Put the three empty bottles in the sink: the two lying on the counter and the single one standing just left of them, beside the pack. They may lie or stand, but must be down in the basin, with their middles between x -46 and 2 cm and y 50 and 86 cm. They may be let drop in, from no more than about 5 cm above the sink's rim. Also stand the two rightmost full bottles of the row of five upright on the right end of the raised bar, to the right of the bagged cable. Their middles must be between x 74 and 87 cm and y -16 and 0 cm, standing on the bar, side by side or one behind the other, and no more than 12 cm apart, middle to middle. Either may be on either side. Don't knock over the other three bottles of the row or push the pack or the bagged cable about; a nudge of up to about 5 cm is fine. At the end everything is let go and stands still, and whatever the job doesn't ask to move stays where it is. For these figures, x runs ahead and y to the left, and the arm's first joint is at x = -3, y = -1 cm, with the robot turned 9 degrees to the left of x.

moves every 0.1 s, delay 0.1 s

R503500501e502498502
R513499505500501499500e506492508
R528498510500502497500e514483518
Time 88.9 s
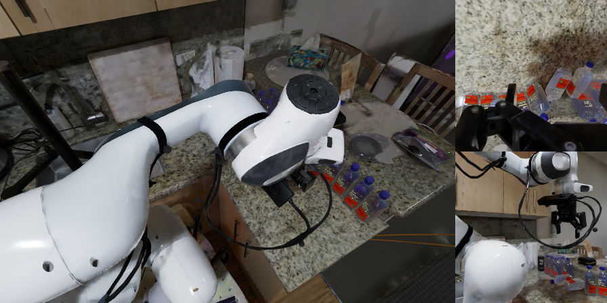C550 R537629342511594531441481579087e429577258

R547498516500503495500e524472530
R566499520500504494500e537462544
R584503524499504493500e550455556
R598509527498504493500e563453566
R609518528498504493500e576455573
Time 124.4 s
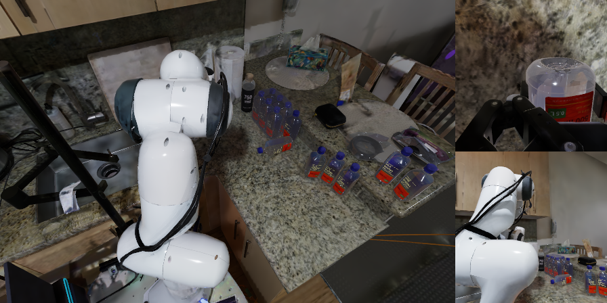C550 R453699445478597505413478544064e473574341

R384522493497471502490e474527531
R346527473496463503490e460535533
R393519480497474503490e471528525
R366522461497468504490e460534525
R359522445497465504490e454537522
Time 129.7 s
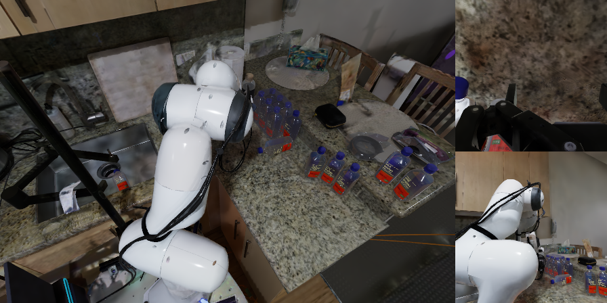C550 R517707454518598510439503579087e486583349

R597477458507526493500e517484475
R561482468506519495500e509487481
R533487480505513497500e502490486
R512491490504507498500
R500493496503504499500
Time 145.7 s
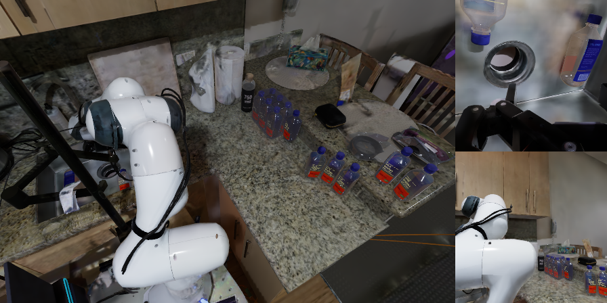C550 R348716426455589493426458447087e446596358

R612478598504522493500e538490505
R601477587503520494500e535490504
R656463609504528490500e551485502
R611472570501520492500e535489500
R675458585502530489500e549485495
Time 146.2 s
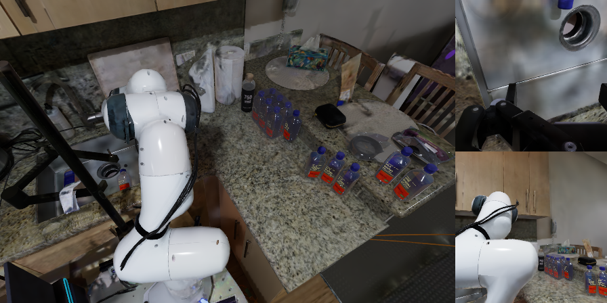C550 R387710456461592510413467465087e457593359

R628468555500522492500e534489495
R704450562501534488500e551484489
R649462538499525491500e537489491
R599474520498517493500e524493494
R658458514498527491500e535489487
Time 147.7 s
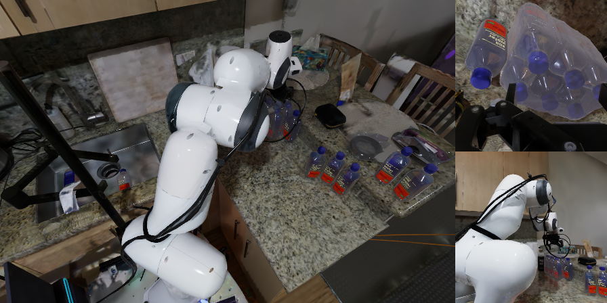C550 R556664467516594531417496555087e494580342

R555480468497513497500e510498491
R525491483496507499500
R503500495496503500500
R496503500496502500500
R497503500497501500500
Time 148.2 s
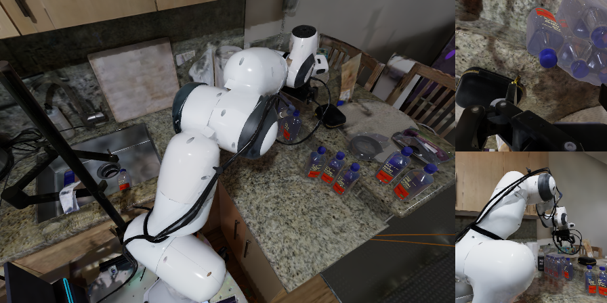C550 R574657457522593529425498566087e497578338

R498503500497501500500
R500502500
R501502501
R501501502
R501502503
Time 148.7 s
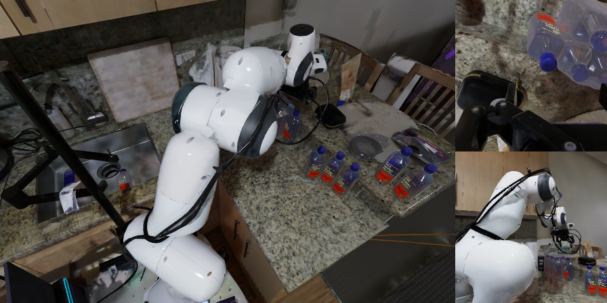C550 R573658456523594526425500566087e497578339

R502502503
R502502502
hold
hold
hold
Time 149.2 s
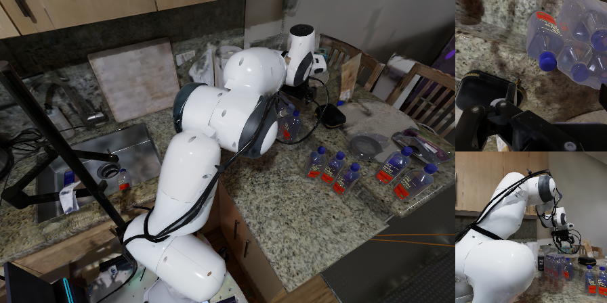C550 R574658457523594526425500567087e497579339

hold
hold
hold
hold
R502508504500500500468
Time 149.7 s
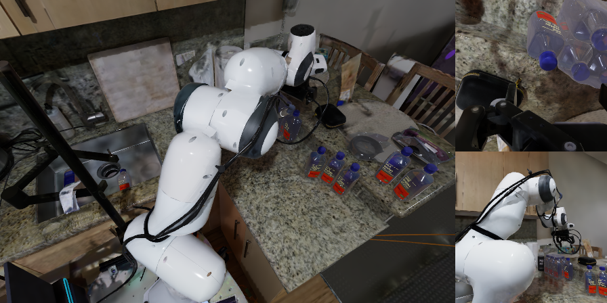C550 R574658457523594526425500567087e498579340

R505516508500500500469
R509524513500500500472
R512529517500500499483
R514531520501500499493
R515531521
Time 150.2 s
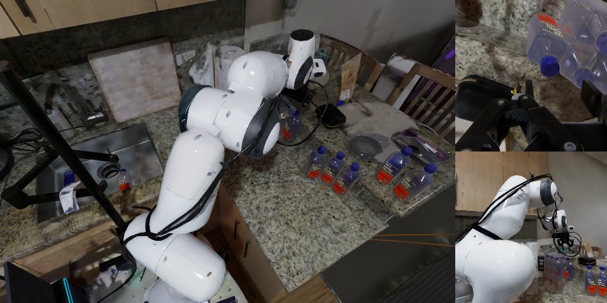C550 R575664458522595524425500567055e499582342

R514529520
R513528518
R510526515
R507524512
R505522509
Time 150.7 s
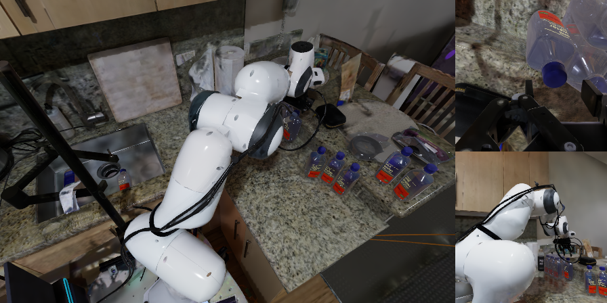C550 R578676462521595524425500567055e503590348

R504521507
R504521506
R503521505
R503515504
R503509504
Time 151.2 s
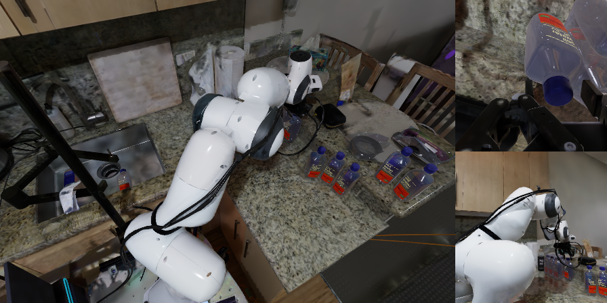C550 R579684464521595524425500566055e504593350

R503503503
R503500503
R503499503502500498460
R502499503502500498460
R502500502501500499460
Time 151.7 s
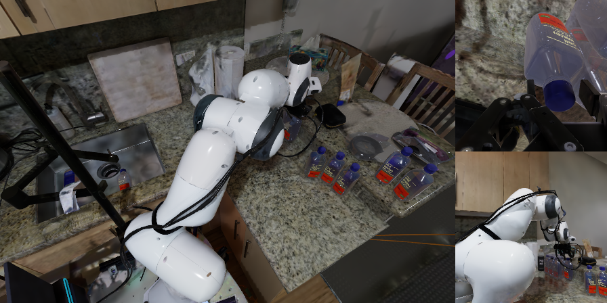C550 R579686464522594525425500566046e505594350

R501501500500500499460
R500501499500500499467
R500502499500500499469
R500502499500500500469
R499502498500500500469
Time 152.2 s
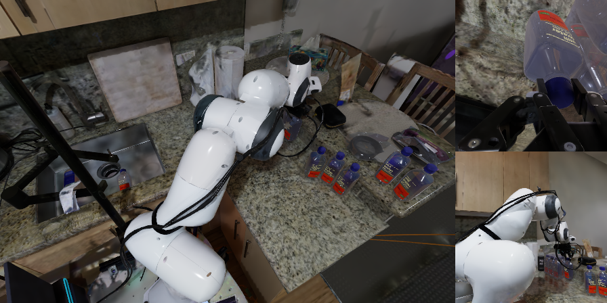C550 R580685465523594526425500566031e505594350

R499502498
R499502498
R499502498
R499502498
R497486495
R496471493
R488455479
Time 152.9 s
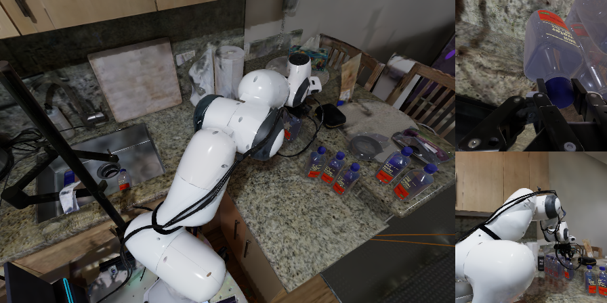C550 R580685465523594526425500566031e504593349

R479441466
R468439450
R471453455
R466459447497500502490
R463462442497500502490
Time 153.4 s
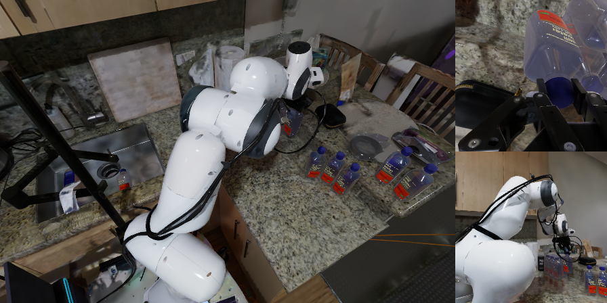C550 R575669457524593528425499566031e499581341

R459460436497500501490
R461459439
R464461444
R473472459
R482483473
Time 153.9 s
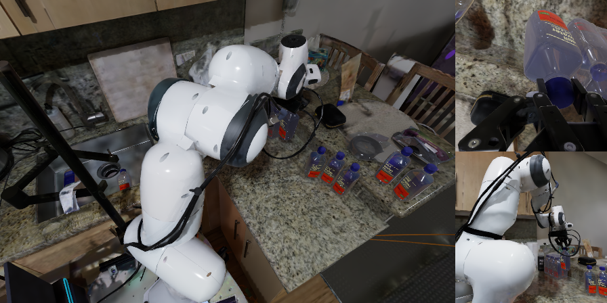C550 R565658440523593527425500567031e490568326

R489491484
R493494491
R495494495
R496492497
R496492498
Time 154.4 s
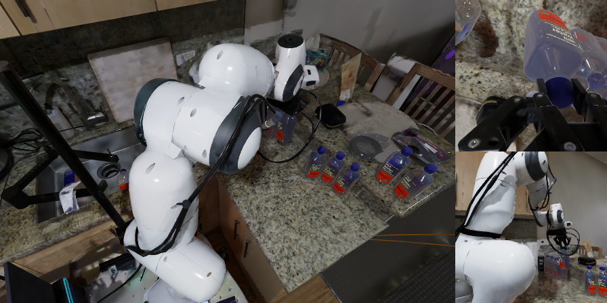C550 R562656435523594526425500567031e486565321

R497493498
R498496498
hold
hold
hold
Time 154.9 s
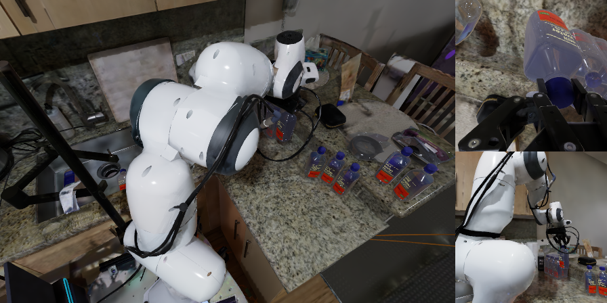C550 R561654435523594525425501566031e485564320

hold
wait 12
R482504513501496502490e499501504
R428515541500486505490e494504514
R347531573500472511490e485508527
R361528565500475510490e486508524
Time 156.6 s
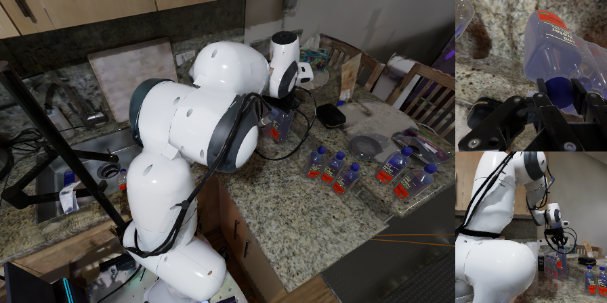C550 R551656440520594526421500562031e484565322

R406519542500483508490e491506518
R363525541500475511490e485509523
R400517529501481509490e490507517
R302530530499466516490e475512528
R346522521500473512490e481510522
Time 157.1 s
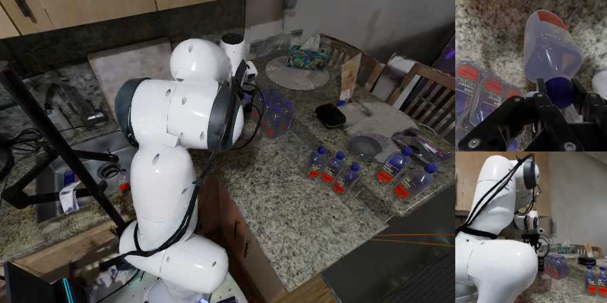C550 R498667458500596527407490535031e478567329

R396514513500481509490e487508516
R344519495499473513490e478511520
R384513495499479511490e484509515
R303521466497467517490e468513520
R353514471498475513490e476511516
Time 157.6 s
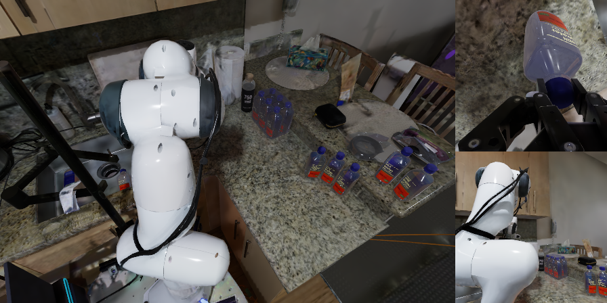C550 R440675458480596520403478505031e469570336

R321515444496470516490e468513516
R382508461498479512490e479510512
R376507448497477513490e476511511
R403504455497482512490e481509509
R435501471498487510490e488507507
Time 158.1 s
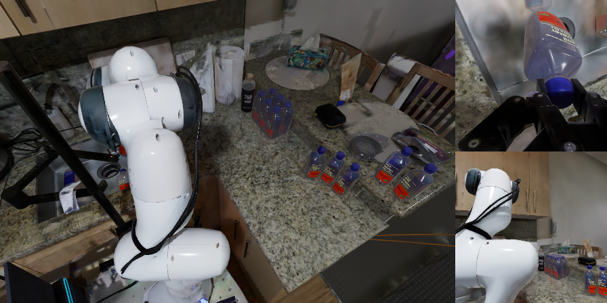C550 R383681438462593504410464476031e459573340

R466498489500493507490
R489496503501497505490
R497495508501499504490
R498495508501499504490
R498495506501499504490
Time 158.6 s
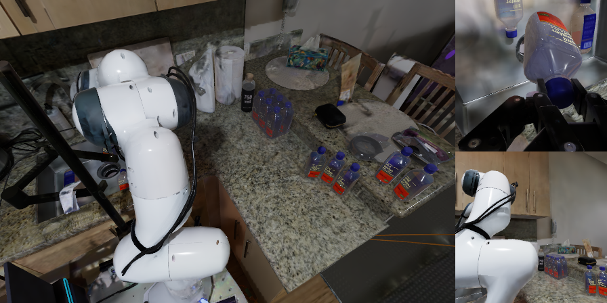C550 R371682432458591499413460470031e456575341

R498496505501499503490
R498498503
R498499501
R498500499
R498500499
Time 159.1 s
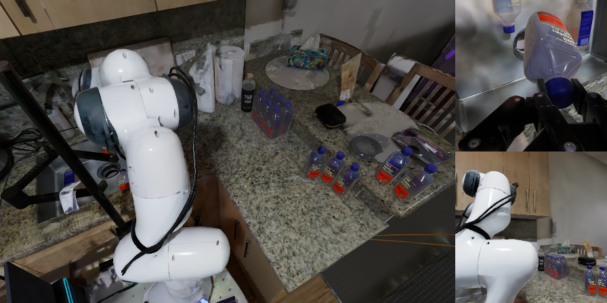C550 R371681433456590500415458469031e456575341

hold
hold
hold
R501511500
R501523500
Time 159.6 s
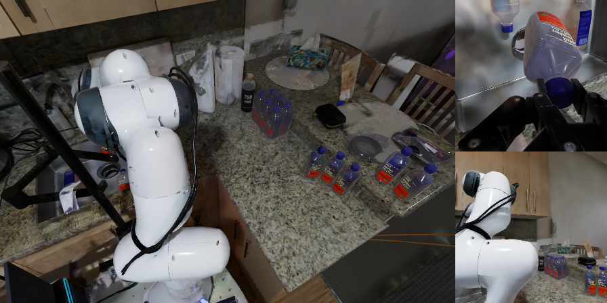C550 R370681433456590500415458468031e456575342

R501537499
R501547498
R501542497
R500538497
R500532498
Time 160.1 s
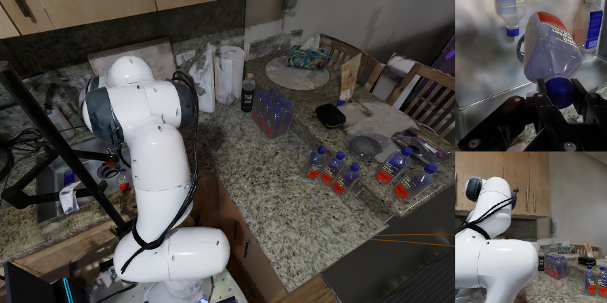C550 R371694434455589499415457469031e456580347

R500521498
R500512497
R500505497501499498525
R500501497501499498525
R500500497501499498525
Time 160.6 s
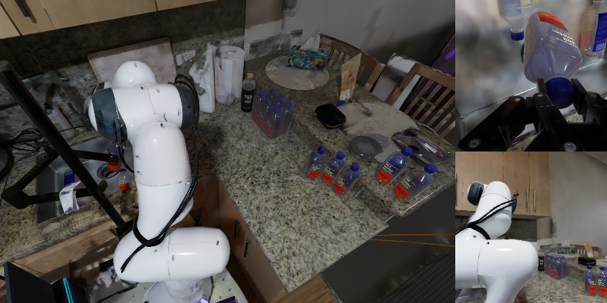C550 R371700434454589499415456470035e455583350

R500500498501499498516
R501500498501500498507
R502500499
R504500500
R505500500
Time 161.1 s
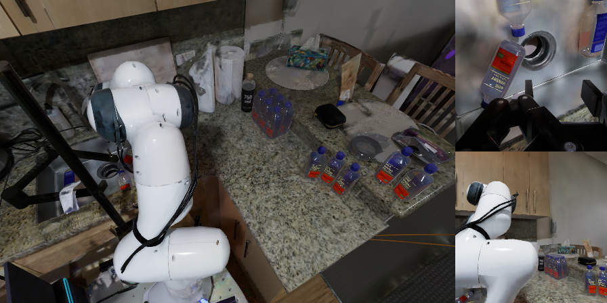C550 R370700433455589499416457469056e455583350

R505499500
R503499499
R502499498
R501499497
R505492493499500500532
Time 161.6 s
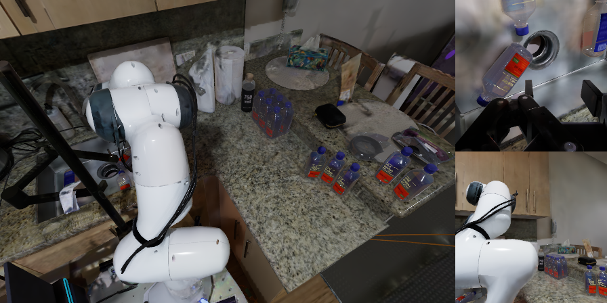C550 R371700434456590500415458469056e455582349

R509484489500500500532
R515472483500500500528
R520463478499500501518
R520462477498500501508
R518465476498499502500
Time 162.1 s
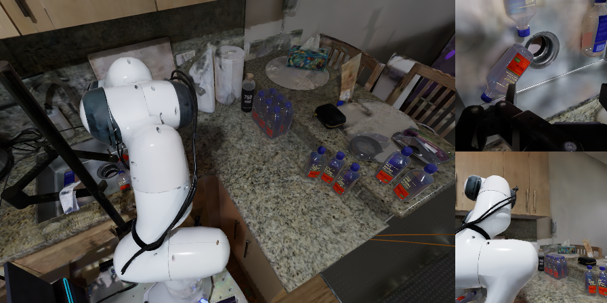C550 R374694431457590502414460469087e456577344

R511477480498499502500
R505488485498498502500
R501496489497498503500
R498499492497498503500
R497500494497498503500
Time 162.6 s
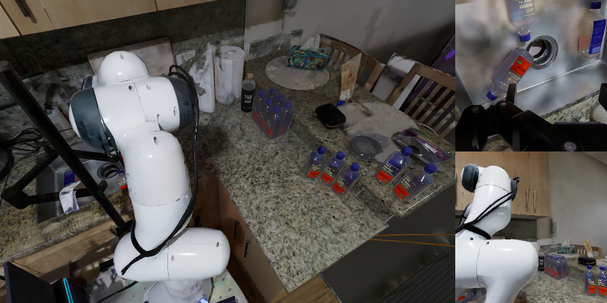C550 R378687427458591503413461470087e458571336

R496499495497498503500
R497498497498498503500
R497499499499498503500
R498499501
hold
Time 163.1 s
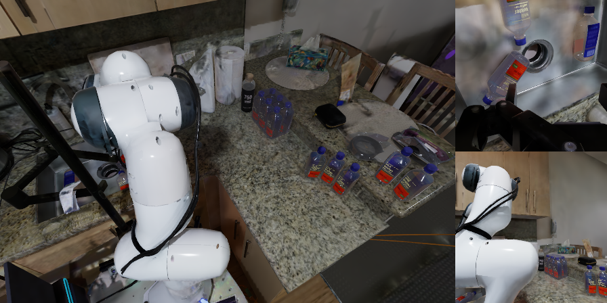C550 R378686425456590500415458469087e458571336

R498501501
R498501501
R498501501
R499501502
R499501502
R499501502
R499501502
R499500502
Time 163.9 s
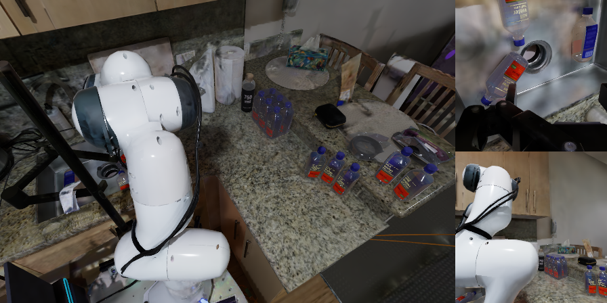C550 R378687425455590500415458469087e459571337

R499500502
R499500502
hold
hold
hold
hold
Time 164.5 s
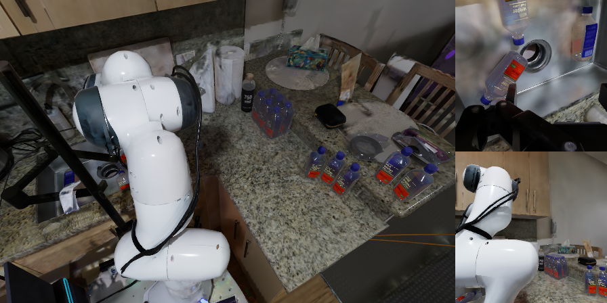C550 R378687426455589500415457469087e459571337

hold
hold
hold
hold
hold
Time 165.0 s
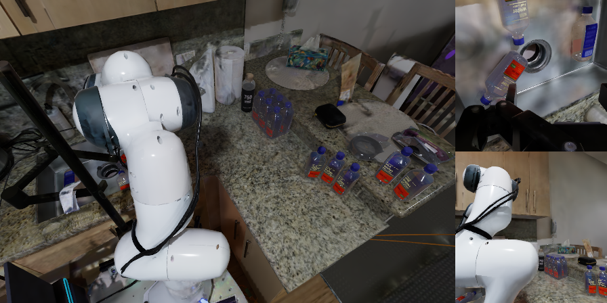C550 R378687426455589500415457469087e459571337

hold
hold
hold
hold
hold
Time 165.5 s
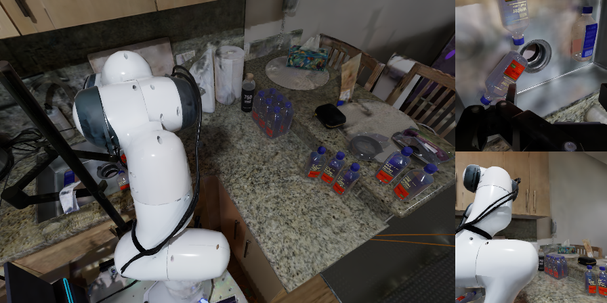C550 R378687426455589500415457469087e459571337

done
